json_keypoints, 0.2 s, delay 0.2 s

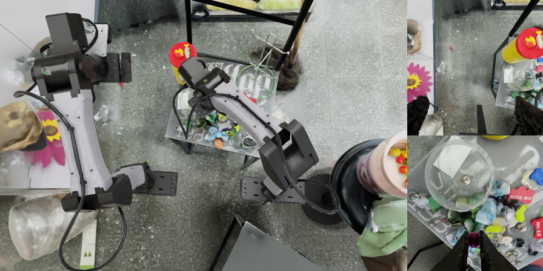R 251 20 106, 12 8 -99, 65 -76 2, 15. L 273 261 318, 46 2 -89, 3 -100 -1, 94. Camera -30 -17 982, 20 4 -98, 6 -100 -3
{"right": {"points": [236.2, 10.4, 224.3, 239.3, 33.0, 105.2, 261.9, 6.9, 105.9]}, "left": {"points": [217.6, 258.1, 424.4, 275.1, 203.6, 317.8, 271.5, 317.6, 318.5]}}

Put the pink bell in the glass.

{"right": {"points": [227.4, 57.7, 230.3, 216.3, 67.3, 110.1, 243.9, 50.1, 110.6]}, "left": {"points": [217.6, 258.1, 424.5, 275.1, 203.6, 317.9, 271.4, 317.5, 318.6]}}
